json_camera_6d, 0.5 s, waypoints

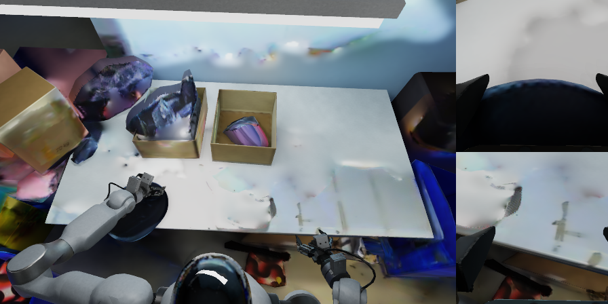R 323 328 1108, -18 -39 90, 98 -18 11, 98. L -353 155 1352, 24 -15 96, 92 35 -18, 98. Camera 1308, 0 -48 -88
{"right": {"position": [0.323, 0.328, 1.108], "rotation": [-0.122, -0.902, -0.415, 0.976, -0.184, 0.113], "gripper": 0.098}, "left": {"position": [-0.353, 0.155, 1.352], "rotation": [0.307, -0.925, -0.223, 0.920, 0.348, -0.178], "gripper": 0.098}}

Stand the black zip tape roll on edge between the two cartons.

{"right": {"position": [0.323, 0.328, 1.108], "rotation": [-0.122, -0.902, -0.415, 0.976, -0.184, 0.113], "gripper": 0.098}, "left": {"position": [-0.349, 0.139, 1.288], "rotation": [0.426, -0.870, -0.248, 0.887, 0.455, -0.073], "gripper": 0.098}}
